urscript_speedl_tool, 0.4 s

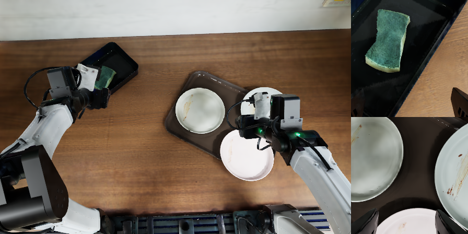R 223 676 246, -23 83 51, 97 17 16, 54. L -277 695 364, 12 78 62, 98 2 -21, 80. Camera 790, 0 93 36, 100 0 0

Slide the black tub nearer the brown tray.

speedl(in_tool([0.047, -0.002, 0.088, 0.14, -0.94, 0.24]), a=5) # right
rq_move(166) # right
speedl(in_tool([0.043, -0.064, 0.150, -0.18, -0.33, 0.04]), a=5) # left
rq_move(46) # left
